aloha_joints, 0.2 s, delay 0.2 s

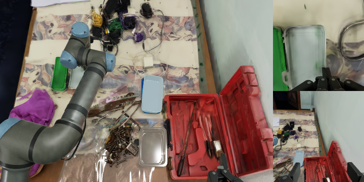R joints 68 -134 79 -90 -82 -13, 256 -225 727, 81 -18 -56, -14 -98 11, 88. L joints 74 -34 45 -98 -83 -15, 836 242 65, 0 12 -99, -2 -99 -12, 2. Camera 195 -25 1153, 42 -1 -91, -1 -100 0
[1.298, -0.596, 0.788, -1.704, -1.452, -0.259, 0.02, 1.189, -2.335, 1.383, -1.563, -1.427, -0.235, 1.00]

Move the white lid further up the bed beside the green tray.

[1.307, -0.543, 0.799, -1.763, -1.444, -0.269, 0.20, 1.189, -2.335, 1.383, -1.563, -1.427, -0.235, 1.00]
